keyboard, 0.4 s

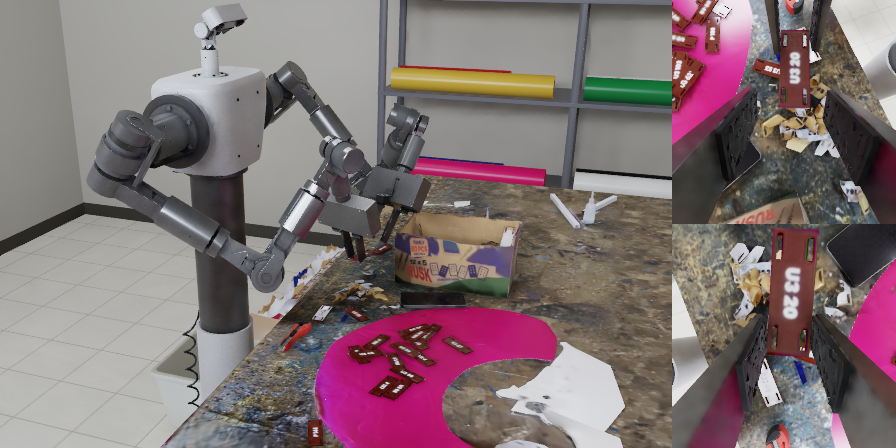R 51 722 1758, 19 94 27, 78 2 -62, 28. L 107 692 1814, -38 82 -43, -74 1 67, 43. Camera 868, 0 34 94, 100 0 0

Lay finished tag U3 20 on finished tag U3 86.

R> a1 x11 L> a12 f25 s13
